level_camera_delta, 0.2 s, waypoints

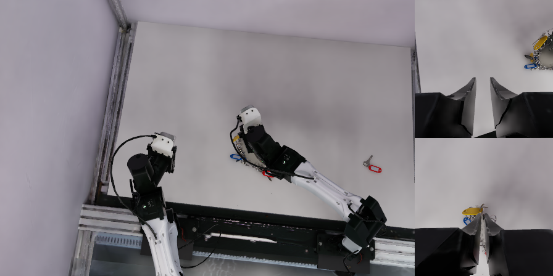R 125 1197 305, -37 63 69, 87 -4 50, 1. L -117 1137 244, 34 43 84, 93 -2 -36, 19. Camera 1369, 0 97 23, 100 0 0

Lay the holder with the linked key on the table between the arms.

R496471511509500509499 L500500500500500500501
